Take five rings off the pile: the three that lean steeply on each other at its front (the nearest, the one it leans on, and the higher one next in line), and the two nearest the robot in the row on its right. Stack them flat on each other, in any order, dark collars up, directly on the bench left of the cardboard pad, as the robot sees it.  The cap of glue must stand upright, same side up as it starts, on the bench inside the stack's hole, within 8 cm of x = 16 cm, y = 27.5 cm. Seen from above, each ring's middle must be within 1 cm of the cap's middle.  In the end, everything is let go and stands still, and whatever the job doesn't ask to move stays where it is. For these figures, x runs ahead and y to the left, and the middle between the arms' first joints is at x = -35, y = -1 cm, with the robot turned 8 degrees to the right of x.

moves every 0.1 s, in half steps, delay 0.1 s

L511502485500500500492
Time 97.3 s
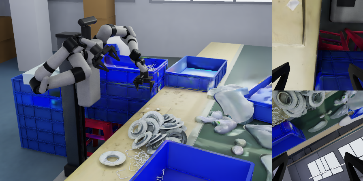C521 R467612630574564477559457569089e366638633 L510685731501600501406500535089e480598801

L523502470500498500492
L535504448500498500488
L540508437501498502493
L550514423499498503488e554532430
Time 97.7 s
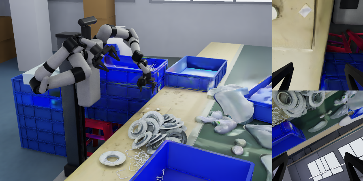C521 R467612630574564477559457569089e366638633 L516686725501600501406500534076e486602795

L557518414498498501492e553534421
L553524415498498501488
L542532419498498501492
L530540444499498503490
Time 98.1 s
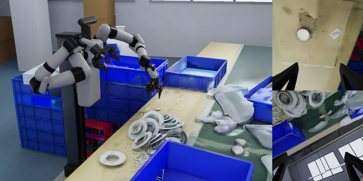C521 R467612630574564477559457569089e366638633 L528690709502600500405502532060e495610782

L515550460500500504494
L505544479
L501534487
L502516493
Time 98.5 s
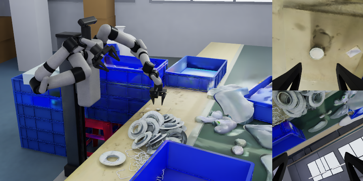C521 R467612630574564477559457569089e366638633 L531699703500600500405500531052e498617774

L504506499
hold
hold
R502508489 L503510497
R504518477502504499500 L505520496
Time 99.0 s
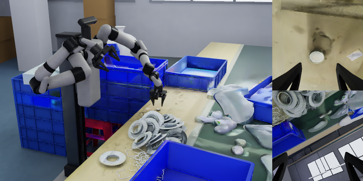C521 R467612630574564477559457569089e366638633 L532700702500600500405500531052e498619773

R505528464503504497500 L502526495
R505536457505506496500e505536513 L500526496
R505552451512506498500e506542517 L500520496
R506550448513506495500 L499516498
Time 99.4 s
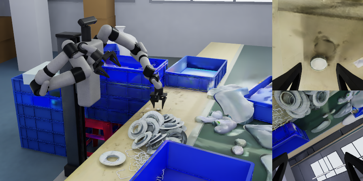C521 R468619622573564477561454565089e366642635 L532705702500600500405500531052e498621772

R510560447524508491500 L501510497
R511572446532508488500 L501504497
R514574454542510486500 L501502497500500500467
R519564460545512485500e511542522 L501502497500500500467
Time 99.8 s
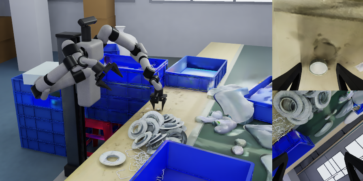C521 R471633612576563485560440553089e365649639 L532706702500600500405500531045e498622772

R523552465547516484500e517542517 L502500499500500500481
R526534466548518481500 L500500500500500500494
R526526468547518482500 L501492502500500500494
R527532470548518486500 L502484506500500500494
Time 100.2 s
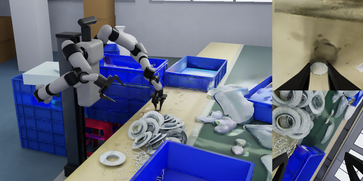C521 R476644606582558498557421522089e367655642 L532706701500600500405500531026e498622772

R527528470549518488500e521526505 L507478519502500499504
R527528470550518489500e526530505 L512474532
R525532471548520492500 L514478548
R521538472550522496500 L514484559
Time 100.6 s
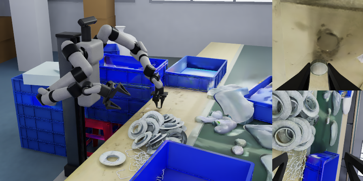C521 R482652600586551506551415485089e370659643 L534703705502600500405502531026e497619775

R523546476551522499500 L519488572
R523548476549520500500 L524490579
R524554480548520503500 L526494589
R523560481548520507500 L526498595
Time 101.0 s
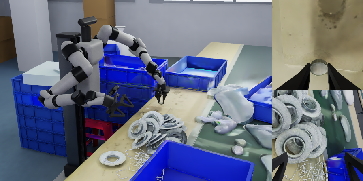C521 R486663596586549512548428449089e373662642 L539701718502600500405502532026e494615783

R521564488547518510500 L528502594
R522564489543518511500 L525508591
R522562496538514509500 L522514584
R520558497531512509500 L521516577
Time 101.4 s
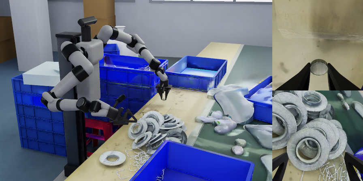C521 R490677594584552518545453424089e377663641 L545701734502600500405502533026e490610791

R520548497522508507500 L518520562
R522540496511506502500 L513524551
R521526494504504500500 L506528536
R518520495 L504530526
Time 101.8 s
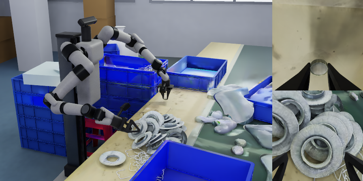C521 R494688595582552522543467416089e380664639 L549705745501600500405501532026e488610794

R514512492 L501522513
R510510494 L501516508
R507504495 L500506500
R505498496
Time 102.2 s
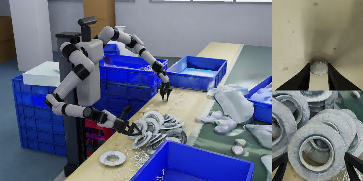C521 R496691594582553521543468415089e382664638 L549709748501600500405500531026e488612795

R503498497
R503500497
R503500497
R503500497
hold
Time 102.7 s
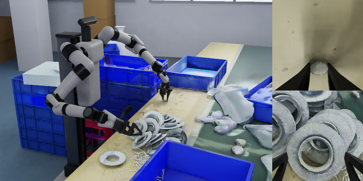C521 R497691594582552521542467415089e383664638 L549709748501600500405500531026e488612795

hold
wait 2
R506512500 L500500500500500500520
R515524501 L500500500500500500520
R517530500502500499500 L500498500500500500513
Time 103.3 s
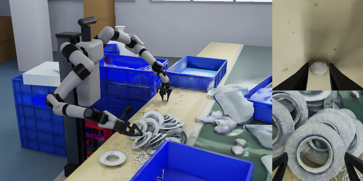C521 R498693594582553521542467416089e384664637 L549709748501600500405501531037e488612794

R518524497
R514516497 L501480502
R512510498 L499462503
R507504497 L498440511
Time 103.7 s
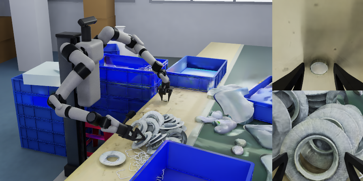C521 R501698594582552521542467416089e386664636 L549708748501600500405501531044e488611795

R504502500 L498424522
R503502501499500498467 L499410541491494504500
R503502501499500498467 L497400548481490505500
R500502500502500499482 L502388572474484506500
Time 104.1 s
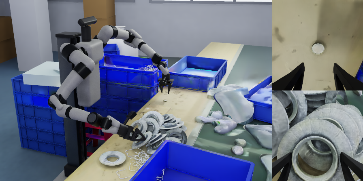C521 R501698593583552521542467416072e387664636 L549693750500600494405501530044e483601799

R500500500502500499488 L503378580472482506500
R493490503502500499488 L504384593473482508500
R484480504502500499488 L505390595471484507500
R476464511 L507408596475484508500
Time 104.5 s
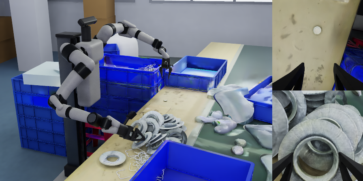C521 R501697593583551520542466416069e387664637 L550670764497596472402503520044e472588806

R472462522 L506420588477486507500
R475452542502494506490 L506436571481488505500
R480446555502494510490 L504448561485490506500
R504436576501490513490 L502462549491494504500
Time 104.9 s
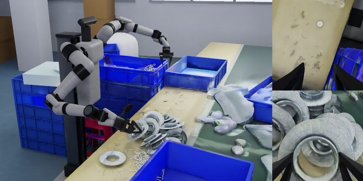C521 R497687597583552520542466416069e382664638 L552654779497590456401502511044e467583808

R518434585501486514490 L499474537495498504500
R542432597500482517490 L497488520
R561426597496482519490 L497496508
R578428607496480517490 L494502500
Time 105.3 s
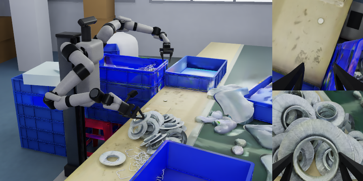C521 R502676614574561527552472419069e384659633 L553649786497589454400502509044e466582808

R581432604495482515490 L494502500
R584442600493482516490e609400417 L494502500
R587442597491482514490e624398437 L494500500
R587450591491486516490 L496500500
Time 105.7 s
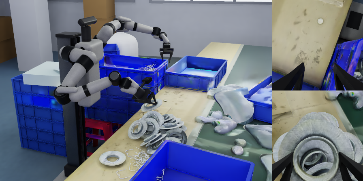C521 R518667639560571537567481428069e403646619 L553650785497589454400501509044e467582808

R590454594492488514490
R583464614494488513490
R574476624495488515490
R559496636498488518490
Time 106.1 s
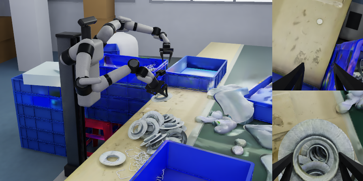C521 R534664659547580536574486434069e430635620 L553650785496588453400501509044e467582808

R549506638498490518490
R533520642498494518490
R523530641499496520490
R516540640499500515490
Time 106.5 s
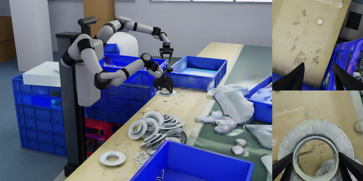C521 R543669685533587536579496438069e452632634 L553650785496588453400501509044e467582808

R511546635499502509490
R506552637501504504490
R497566636503508503490
R497568632503508503490
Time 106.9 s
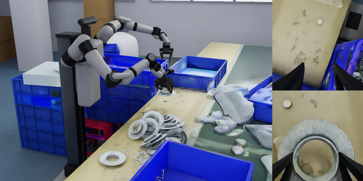C521 R546679711530589533577498436069e463638654 L553650785496588453400501509044e467582808

R499566629505508502490
R504560616505506502490
R507556607505504502490
R510548586
